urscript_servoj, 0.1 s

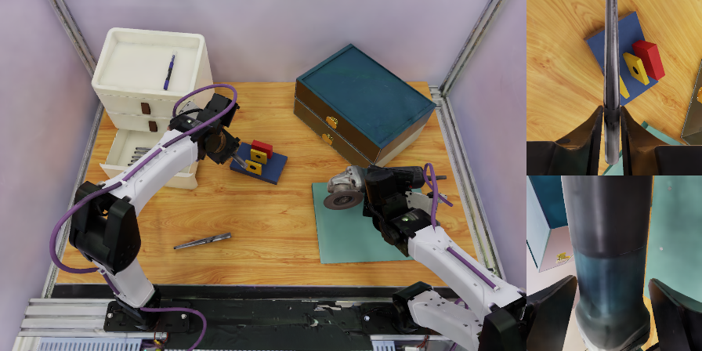R joints 24 59 31 -16 34 107, 307 -244 145, 78 -28 -57, -59 -1 -81, 71. L joints -28 98 82 -43 -16 -72, 384 120 165, 56 2 -83, 63 -66 41, 14. Camera -158 15 971, 50 2 -86, 1 -100 -1
servoj([0.4252, 1.0278, 0.5475, -0.2857, 0.6020, 1.8678]) # right
rq_move(43) # right
servoj([-0.4847, 1.7085, 1.4332, -0.7562, -0.2814, -1.2582]) # left
rq_move(214) # left

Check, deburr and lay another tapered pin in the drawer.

servoj([0.4240, 1.0279, 0.5505, -0.2126, 0.5982, 1.8711]) # right
rq_move(167) # right
servoj([-0.3828, 1.6555, 1.3698, -0.7831, -0.3248, -1.2822]) # left
rq_move(255) # left
